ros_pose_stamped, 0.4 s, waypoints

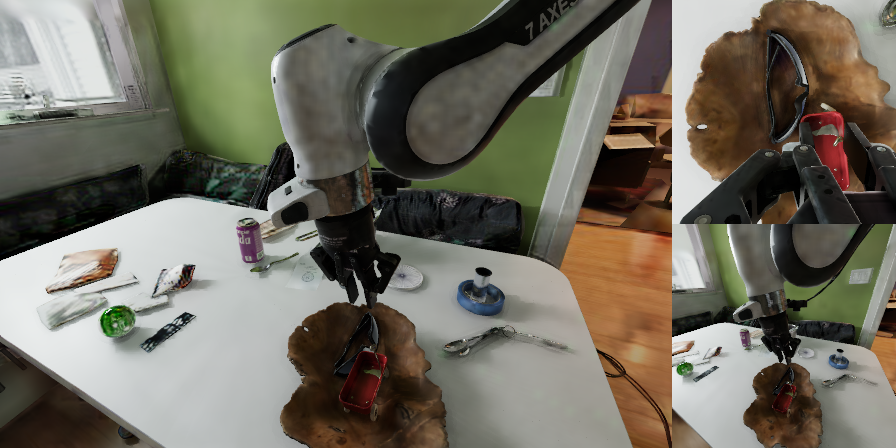R 545 325 161, -5 -20 -98, -95 -29 10, 29. Camera 292 581 459, 70 -57 -43, -65 -76 -4
pose: {position: {x: 0.5452, y: 0.3253, z: 0.1607}, orientation: {x: 0.801, y: -0.590, z: 0.041, w: 0.095}}
gripper: {position: 0.0288}

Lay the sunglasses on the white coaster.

pose: {position: {x: 0.5708, y: 0.3271, z: 0.1130}, orientation: {x: 0.808, y: -0.576, z: 0.013, w: 0.121}}
gripper: {position: 0.0704}
